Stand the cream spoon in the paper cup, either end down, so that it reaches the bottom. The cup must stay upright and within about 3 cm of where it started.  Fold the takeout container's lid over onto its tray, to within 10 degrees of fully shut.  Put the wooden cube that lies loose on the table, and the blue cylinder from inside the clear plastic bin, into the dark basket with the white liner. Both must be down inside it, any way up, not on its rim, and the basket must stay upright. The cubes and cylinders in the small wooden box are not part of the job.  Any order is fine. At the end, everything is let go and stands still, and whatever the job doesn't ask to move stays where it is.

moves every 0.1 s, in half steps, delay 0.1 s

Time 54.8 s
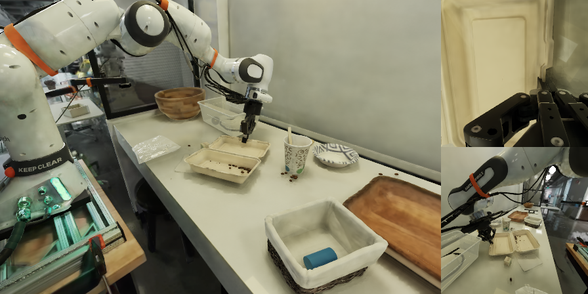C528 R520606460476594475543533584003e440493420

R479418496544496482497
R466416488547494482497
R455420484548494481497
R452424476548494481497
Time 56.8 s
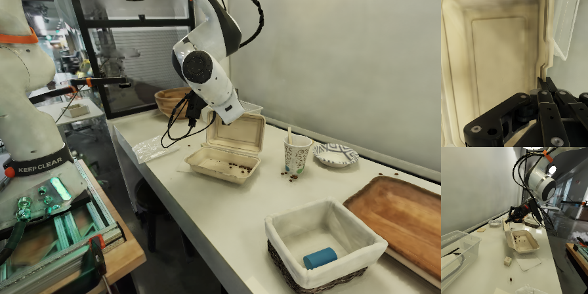C528 R508567437528552581525415546004e417441376

R475484456539498476497
R479488466532498479497
R490492483521498484497
R496496488518496487497
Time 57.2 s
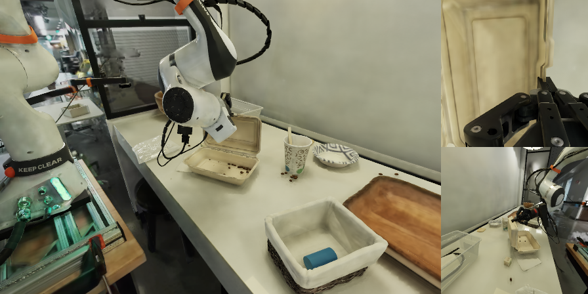C528 R503565430533534588517406530004e418442371

R500496493518496487497
R500498490518496487497
R501502484518498487497
R501502482516498488497
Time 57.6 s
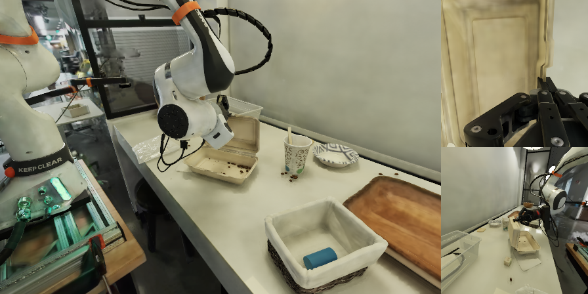C528 R502564429533526591513404523003e421443369

R501502482516498488497
R503502488512498489497
R502502493508498491497
R503500498505496494497
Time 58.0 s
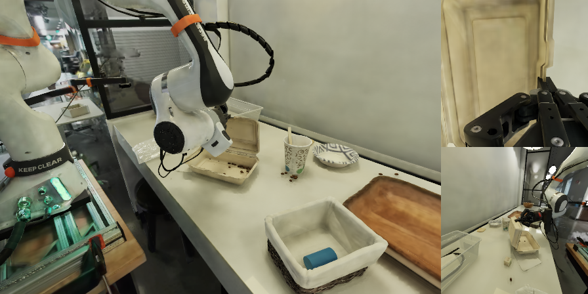C528 R501565426535520592511402517003e423445367

R506498501504496495497
R506498501504496495497
R506498501502496493497
R506500501502496496497
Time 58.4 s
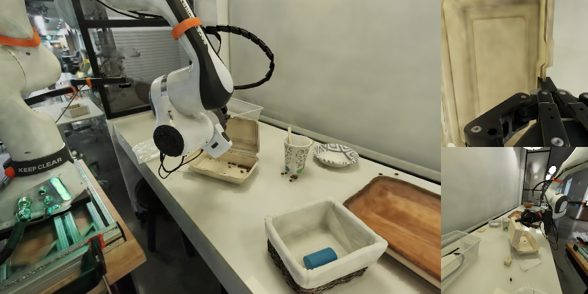C528 R501564426535518592509402516003e424445366

R507502500
R504502499
hold
hold
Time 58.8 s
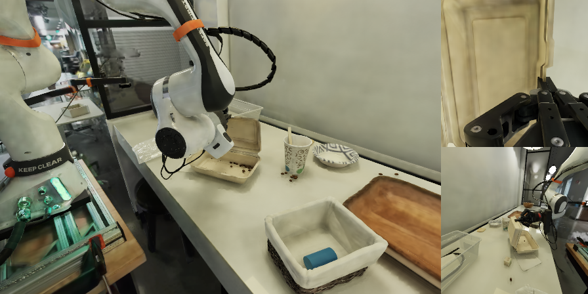C528 R502564426534517592508402515003e425446366

hold
hold
hold
hold
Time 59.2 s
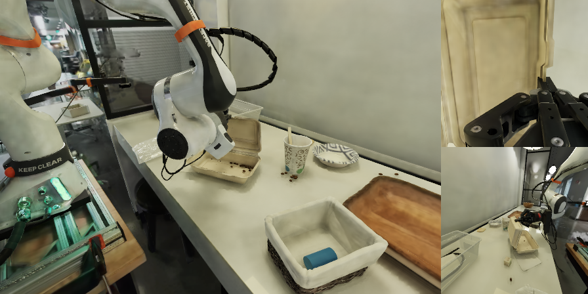C528 R502564426533517593508402516003e425446366

R500500500500500500529
R500500500500500500529
R500500500500500500526
R500500500500500500517
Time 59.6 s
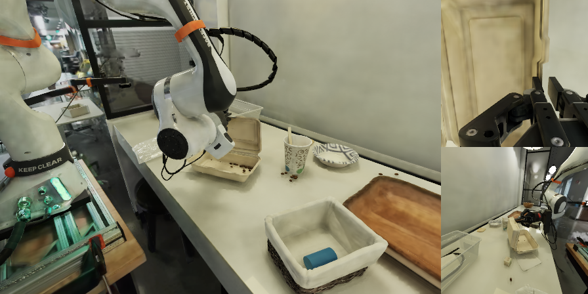C528 R502564426533517593508402516024e425446366

R500500500500500500508
hold
hold
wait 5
R503506508485502506540
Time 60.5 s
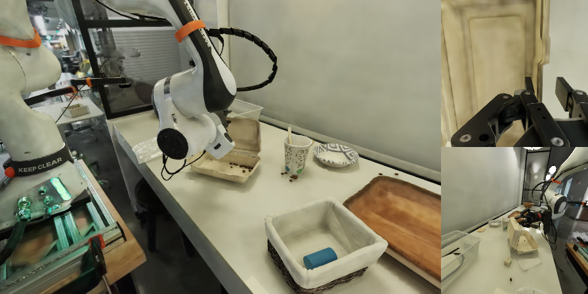C528 R502564426533517593508402516033e425446366

R507512512471502514540
R510516520457502520540
R508508531451502524540
R507504532448502527535
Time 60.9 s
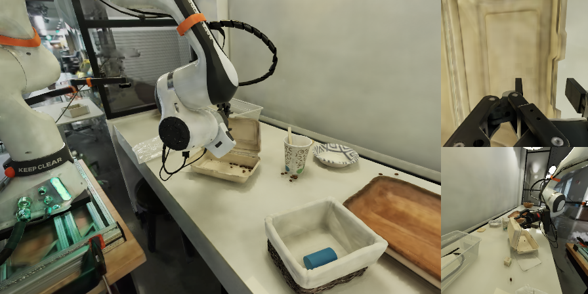C528 R504569427532534588515406531063e422444369

R503502528448502527526
R500512517446504525517
R499524508448506524508
R496534501448508524500
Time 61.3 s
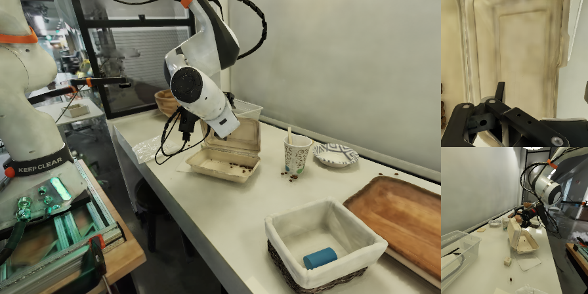C528 R504572430526560576525420555089e417441375

R494538495450508523500
R487530480456508518500
R483520468465510514500
R478508454473510510500
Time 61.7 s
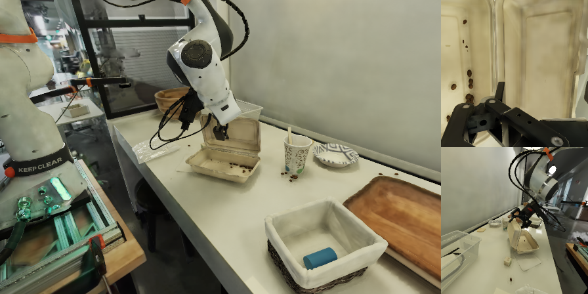C528 R503577428519578560532438571089e415440378

R471500444476508508500
R460496430476508508500
R450494420476508508500
R442500413475508506500
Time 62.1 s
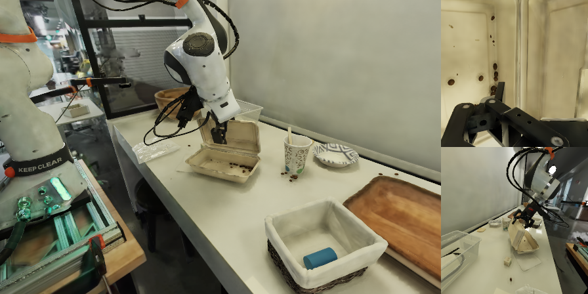C528 R500580419516585550536448577089e413440378

R441506412475508506500
R450506430481508504500
R452516433480508503500
R455524434478508504500
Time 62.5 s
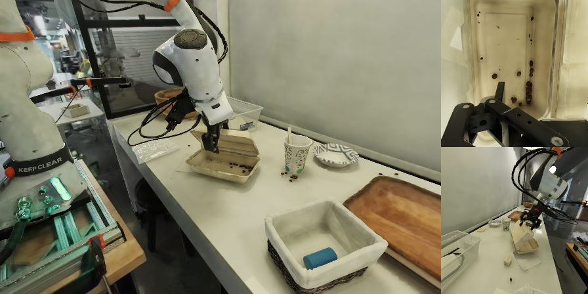C528 R494583407514590541538457582089e410438377

R461524444480506503500
R467530452481506504500
R474532462482506503500
R479534468484506502500
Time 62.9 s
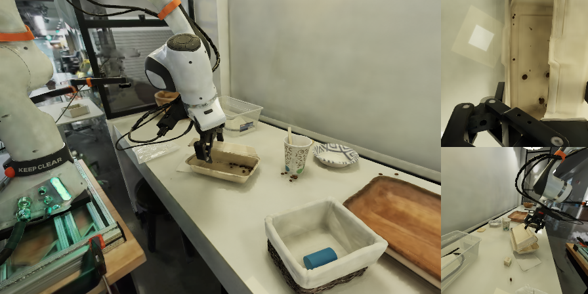C528 R490587400511593534540465585089e410438376

R482534473486506501500
R487526480487506500500
R491522484488506501500
R494520489490504500500
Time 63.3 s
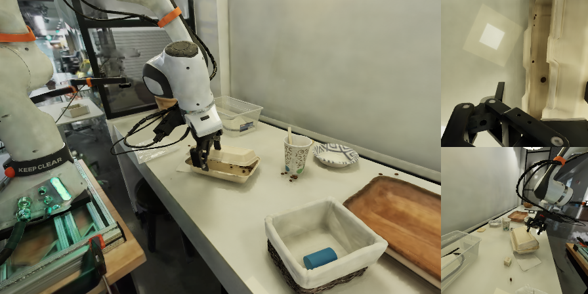C528 R487592395510595528541470586089e413439376

R496518491490504500500
R496518491490506500500
R497518492490506500500
R497518492492506499500
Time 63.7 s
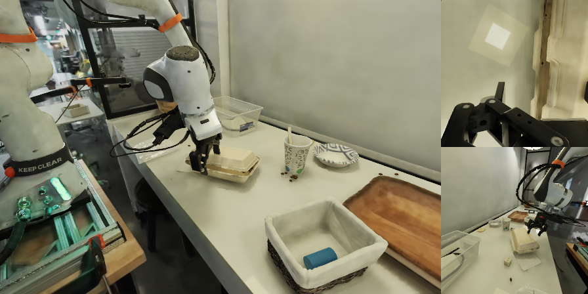C528 R486595394509596525541473587089e415440377

R498514494492504499500
R500508497493504498500
R502502499495504496500
R503500500495504496500
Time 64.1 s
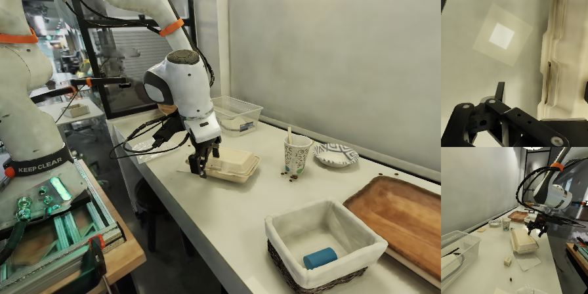C528 R486597393509597524541475587089e417441377

R503498500496504498500
R501498502496504498500
hold
hold
